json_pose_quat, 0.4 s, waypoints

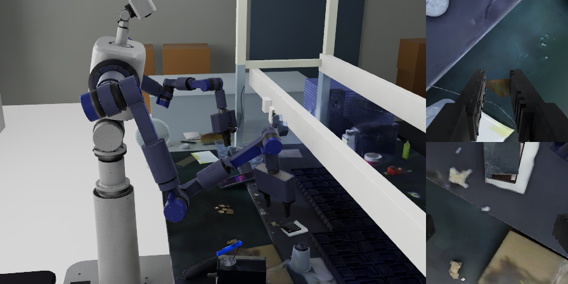R 530 -358 99, 18 10 -98, 51 -86 1, 82. L 463 300 96, 13 -22 -97, -66 -74 8, 16. Camera 122 -1766 869, 12 93 -34, 99 -13 0
{"right": {"position": [0.530, -0.358, 0.099], "rotation": [0.024, -0.960, -0.261, -0.098], "gripper": 0.082}, "left": {"position": [0.463, 0.300, 0.096], "rotation": [0.079, 0.929, -0.349, 0.099], "gripper": 0.016}}

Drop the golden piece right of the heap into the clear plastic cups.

{"right": {"position": [0.531, -0.357, 0.098], "rotation": [0.023, -0.959, -0.264, -0.098]}, "left": {"position": [0.453, 0.406, 0.096], "rotation": [0.035, 0.936, -0.335, 0.099], "gripper": 0.000}}
